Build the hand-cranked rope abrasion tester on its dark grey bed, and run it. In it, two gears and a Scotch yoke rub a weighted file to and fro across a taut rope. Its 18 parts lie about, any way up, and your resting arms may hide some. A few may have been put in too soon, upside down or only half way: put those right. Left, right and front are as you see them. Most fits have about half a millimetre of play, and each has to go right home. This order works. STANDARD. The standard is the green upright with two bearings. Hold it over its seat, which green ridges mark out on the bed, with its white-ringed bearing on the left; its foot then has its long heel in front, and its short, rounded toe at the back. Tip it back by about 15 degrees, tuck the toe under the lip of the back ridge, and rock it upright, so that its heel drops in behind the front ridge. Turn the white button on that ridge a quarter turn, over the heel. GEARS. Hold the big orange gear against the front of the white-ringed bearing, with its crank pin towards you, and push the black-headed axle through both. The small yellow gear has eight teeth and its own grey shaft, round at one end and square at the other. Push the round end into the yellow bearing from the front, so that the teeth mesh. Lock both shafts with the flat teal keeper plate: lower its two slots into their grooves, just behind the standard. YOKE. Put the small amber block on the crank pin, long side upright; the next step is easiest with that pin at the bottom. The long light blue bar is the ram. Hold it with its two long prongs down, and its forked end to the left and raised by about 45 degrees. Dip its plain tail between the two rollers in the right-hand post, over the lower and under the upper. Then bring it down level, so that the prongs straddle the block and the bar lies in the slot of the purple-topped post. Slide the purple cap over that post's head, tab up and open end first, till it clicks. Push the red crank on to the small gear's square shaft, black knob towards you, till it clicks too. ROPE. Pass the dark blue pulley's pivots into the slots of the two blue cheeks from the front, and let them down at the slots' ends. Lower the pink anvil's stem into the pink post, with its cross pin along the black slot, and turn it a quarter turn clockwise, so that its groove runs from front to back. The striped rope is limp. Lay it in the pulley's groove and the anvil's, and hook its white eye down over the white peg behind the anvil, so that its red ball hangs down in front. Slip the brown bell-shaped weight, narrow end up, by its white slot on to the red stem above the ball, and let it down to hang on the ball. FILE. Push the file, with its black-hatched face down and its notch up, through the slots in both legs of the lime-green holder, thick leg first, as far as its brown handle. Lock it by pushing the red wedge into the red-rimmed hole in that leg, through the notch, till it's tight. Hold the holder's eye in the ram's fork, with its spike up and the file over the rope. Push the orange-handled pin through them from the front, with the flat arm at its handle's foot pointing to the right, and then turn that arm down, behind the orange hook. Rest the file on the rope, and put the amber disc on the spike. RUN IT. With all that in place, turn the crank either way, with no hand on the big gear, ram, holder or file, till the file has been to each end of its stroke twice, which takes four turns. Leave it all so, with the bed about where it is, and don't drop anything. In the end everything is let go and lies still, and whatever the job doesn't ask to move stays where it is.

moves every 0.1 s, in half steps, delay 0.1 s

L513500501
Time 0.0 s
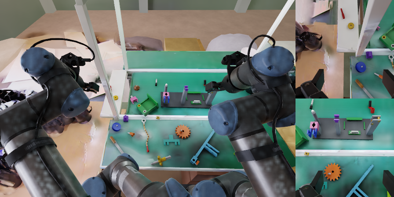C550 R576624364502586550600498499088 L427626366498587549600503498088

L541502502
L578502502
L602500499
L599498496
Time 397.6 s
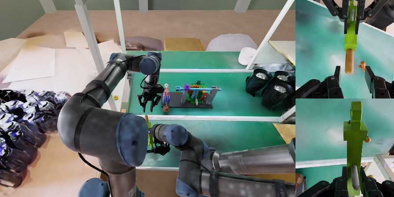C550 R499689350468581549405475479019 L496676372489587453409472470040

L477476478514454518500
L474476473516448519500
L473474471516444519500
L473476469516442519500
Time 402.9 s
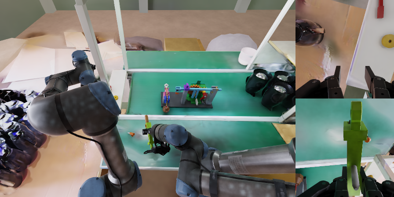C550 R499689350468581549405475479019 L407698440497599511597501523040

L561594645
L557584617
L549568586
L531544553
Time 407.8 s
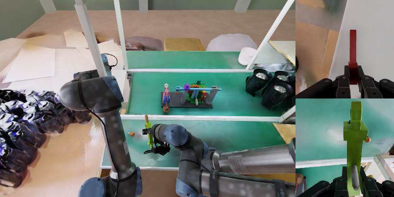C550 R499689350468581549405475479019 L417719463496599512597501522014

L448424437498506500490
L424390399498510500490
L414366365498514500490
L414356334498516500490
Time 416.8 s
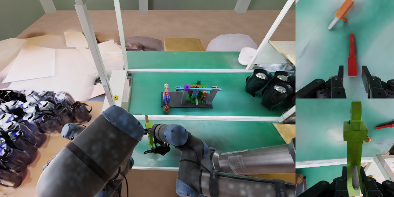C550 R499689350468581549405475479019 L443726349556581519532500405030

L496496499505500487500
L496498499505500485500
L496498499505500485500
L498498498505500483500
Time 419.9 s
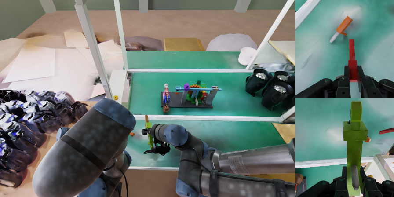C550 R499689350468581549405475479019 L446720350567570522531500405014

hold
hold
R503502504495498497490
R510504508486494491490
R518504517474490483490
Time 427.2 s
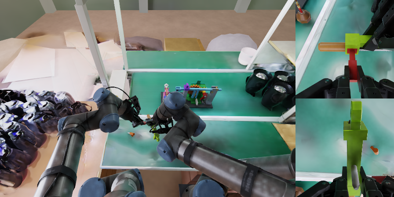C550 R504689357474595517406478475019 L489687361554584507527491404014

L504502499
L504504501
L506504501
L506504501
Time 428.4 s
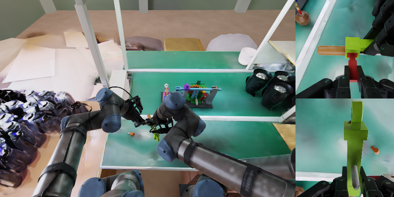C550 R504689357474595517405479476019 L492688362554584507527491404014

hold
hold
hold
hold
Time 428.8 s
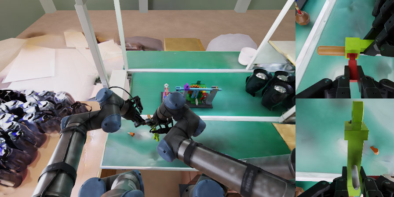C550 R504689357474595517406478475019 L492688361554584507527491404014

L500500502500500500516
L500500500500500500516
L500500500500500500516
L502502500500500500508
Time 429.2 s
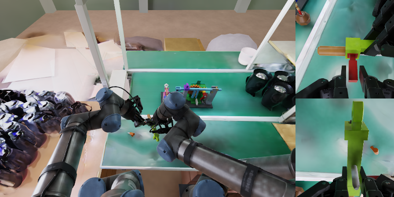C550 R504689357474595517406478475019 L492687362554584507527491404030

L502502500
hold
hold
hold
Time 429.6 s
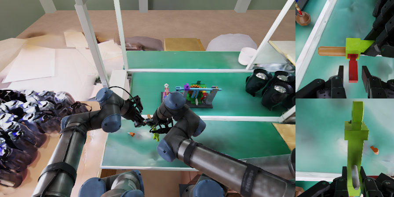C550 R504689357474595517406478475019 L492688362554584507527491404030

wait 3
L489484498
L479468496
L463444498
L456432497
L467450499
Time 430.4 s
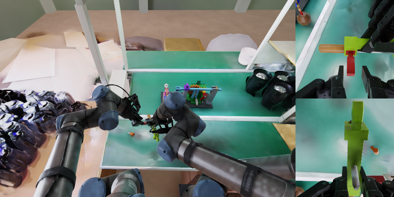C550 R504689357474595517406478475019 L486679361554584507527490404030

L486476501
hold
hold
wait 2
L498500500500500502472
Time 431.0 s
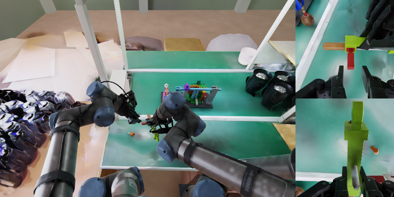C550 R504689357474595517406478475019 L485677361554584507527491404030

L498500500500500500472
L500500500500500500473
L500498500500500500490
hold
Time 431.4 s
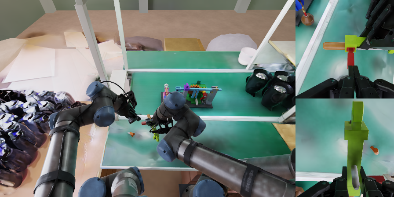C550 R504689357474595517406478475019 L485677361554584507527491404002

hold
hold
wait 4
L500512500
L498522498
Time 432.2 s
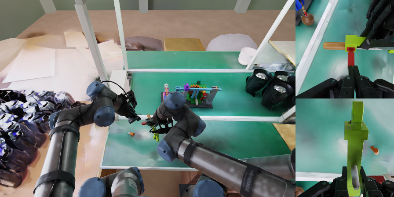C550 R504689357474595517406478475019 L485678361553584507527491404002

L497530496
L495528497500502502498
L496526499
L496524499
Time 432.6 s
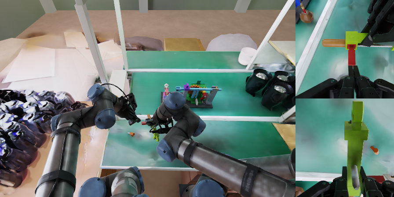C550 R504689357474595517406478475019 L484682360553585507526492404002

L497520496
L497518496
L498518498
L498518498
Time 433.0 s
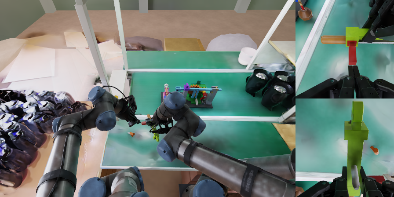C550 R504689357474595517406478475019 L484685360553585507526492404002

L498516498
L498514498500502500498
L498510498
L500508500
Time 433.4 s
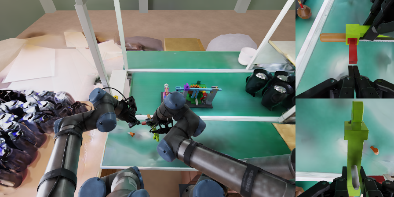C550 R504689357474595517406478475019 L484687360553585507525492404002

L502508500
L502508500
L504510499
L504508499
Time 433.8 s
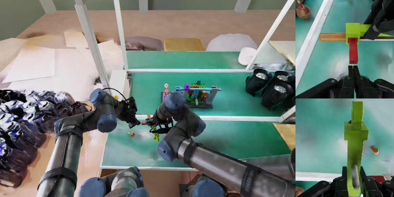C550 R504689357474595517406478475019 L484688360553585507525492404002

L504508499
L502506498
L502504500
L504504499
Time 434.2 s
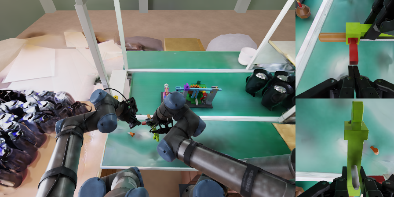C550 R504689357474595517406478475019 L485689360553585507525492404002

L506504501
L506504501
L506504501
L504502501
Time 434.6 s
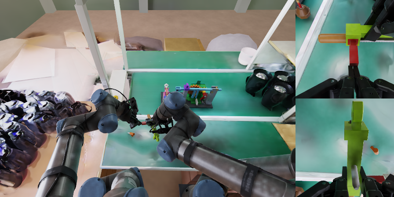C550 R504689357474595517406478475019 L486689360553585507525492404002

L504502501
L506502501
L506502501
L504502499
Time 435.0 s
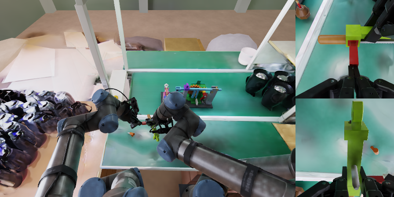C550 R504689357474595517405478476019 L486689361553585507525492404002

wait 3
L504502499
L504502501
L504502501
L504502499
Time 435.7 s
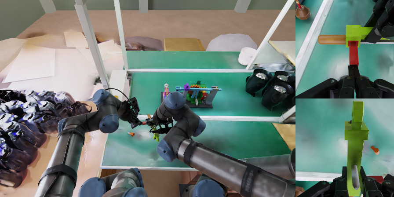C550 R504689357474595517405479476019 L487690361552585507525492404002

hold
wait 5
L502502500500500500535
L502502500500500500535
L502502498500500500534
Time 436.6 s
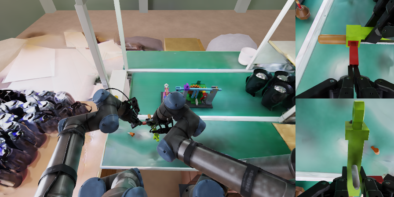C550 R504689357474595517405479476019 L487690361552585507525493404023

L503502495498500500520
L502502498498500500507
hold
hold
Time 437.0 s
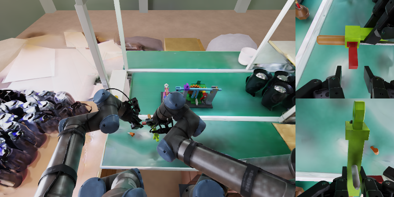C550 R504689357474595517406478475019 L487690360552585506525492404037

hold
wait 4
L489496498
L481494496
L483494495
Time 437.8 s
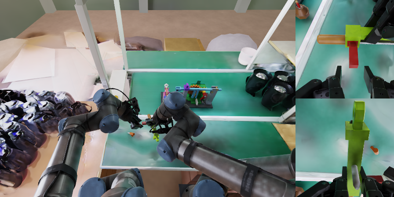C550 R504689357474595517406478475019 L486689360552585506525491404037

L483480495
L477466497
L467448497
L462444496
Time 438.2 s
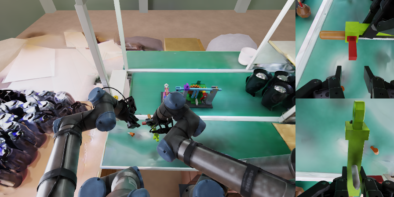C550 R504689357474595517406478475019 L481683359552585506525491404037

L477460497
L489484498
hold
hold
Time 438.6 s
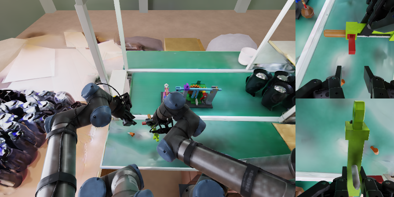C550 R504689357474595517405478477019 L478680359552585506525492404037

R502500502498504500490
R505498505496512501490
R509496512493524504490
R512494520489536504490
R516492525485546507490
R521490530481556508490
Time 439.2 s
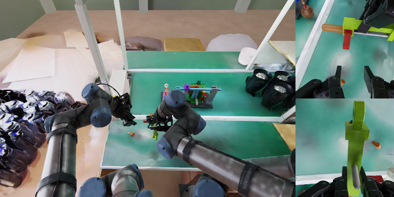C550 R506687361474595516403474501019 L478680359552585506525492404037

R523490534479564508490
R528488537477570509490
R531488539477572509490
R533488540478576511490
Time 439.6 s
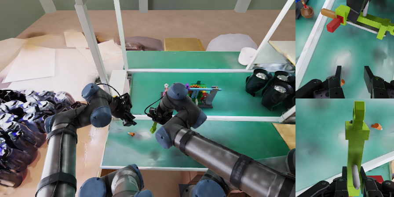C550 R511685366475596514412471539019 L479680359552585506525492404037

R533488540477576509490
R534488538477576509490
R534488538477572509490
R534492534479570508490
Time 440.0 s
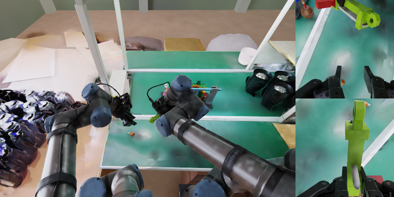C550 R517683374475596512447476582019 L479680359552585506525492404037

R531492532481562508490
R530494526483554508490
R525494523485544507490
R520496516489534504490
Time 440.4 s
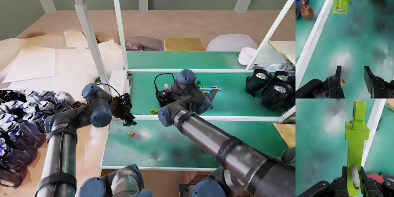C550 R522682379475596510477484596019 L479680359552585506525492404037

R512498510494522501490
R507500503498510500490
hold
hold
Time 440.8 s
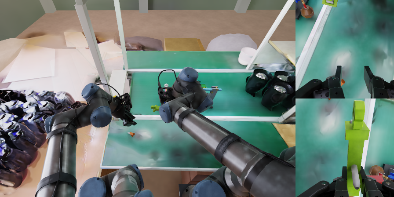C550 R523681379475596510484485598019 L479680359552585506525492404037

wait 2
R500500502498504500490
R502498508496514501490
R501496516490528502490
R503496526487542505490
R505496532483552506490
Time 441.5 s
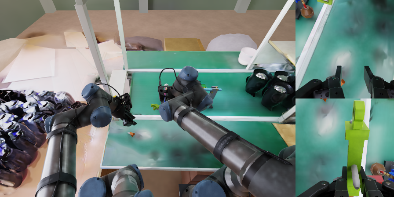C550 R523681382475596509499490599019 L479680359552585506525492404037

R505496536483558506490
R505494536481562506490
R505496536481562506490
R507496533481558506490
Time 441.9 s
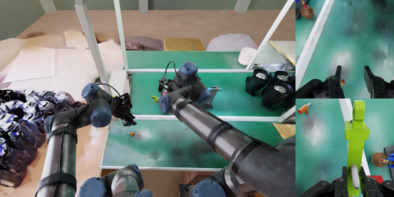C550 R525680389474596508540503591019 L479680359552585506525492404037

R507498531484550503490
R505498525488540502490
R501500516492526502490
R501500506496512501490
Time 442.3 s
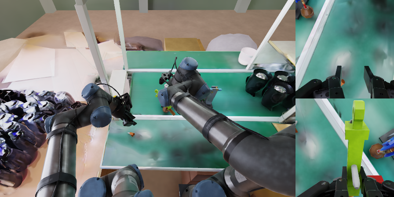C550 R525680393475596507559510580019 L479680359552585506525492404037

hold
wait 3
R500500502
R499500504498504500490
R499500506496510501490
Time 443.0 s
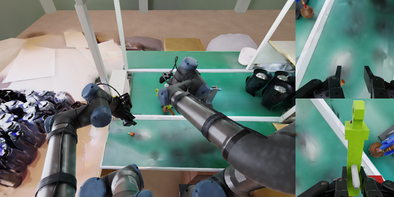C550 R525680393475596507561510579019 L479680359552585506525492404037

R498500509494518501490
R499500513495522503490
R497498517493528504490
R498498521491532504490
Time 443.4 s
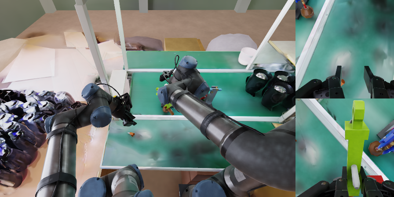C550 R525679395474596507572515568019 L479680359552585506525492404037

R497498523488538502490
R497500525486542503490
R497500527484546503490
R498500529484548503490
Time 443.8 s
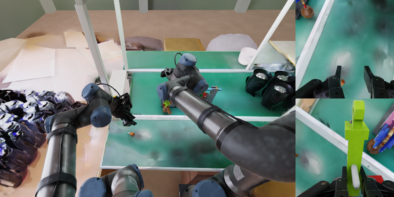C550 R524679399474596506585520548019 L479680359552585506525492404037

R498500529484550503490
R498500531482554504490
R499502533481556506490
R499502535480558504490
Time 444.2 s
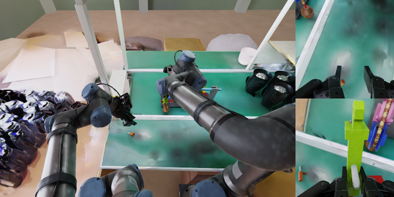C550 R524679406473596504596527511019 L479680359552585506525492404037

R498502537480560504490
R498502537480562502490
R500504539480562504490
R501506536480562504490
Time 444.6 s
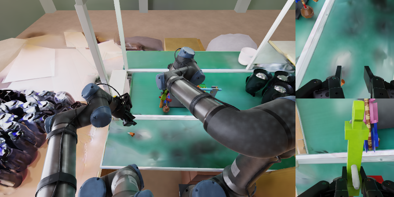C550 R524679412472596503593528475019 L479680359552585506525492404037

R502506538480562504490
R501506536478562503490
R501506536478560503490
R501506536478560503490
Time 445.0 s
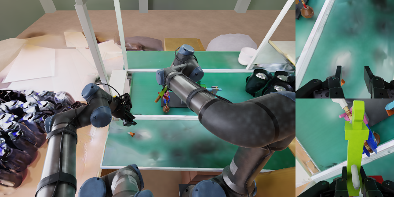C550 R524680419471596501575524439019 L479680359552585506525492404037

R501508536480558502490
R503508534482556502490
R503510532482552502490
R504508530482550502490
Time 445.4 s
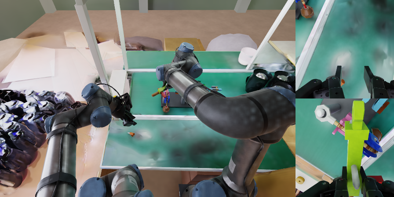C550 R525681425470596501549516414019 L479680359552585506525492404037

R502508530482548502490
R504508528484544501490
R503508526486540503490
R505508522488536502490
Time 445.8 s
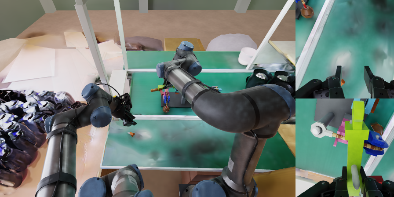C550 R525682431469595499519506402019 L479680359552585506525492404037

R504506518488532500490
R501506516490526500490
R503504514492522500490
R502506510494516501490
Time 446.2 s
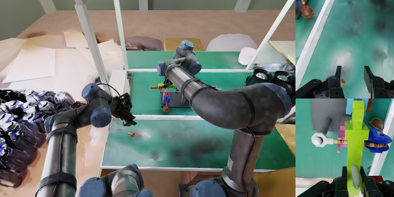C550 R526683433469595499504500400019 L479680359552585506525492404037

R502502508498510500490
R501502504
hold
hold
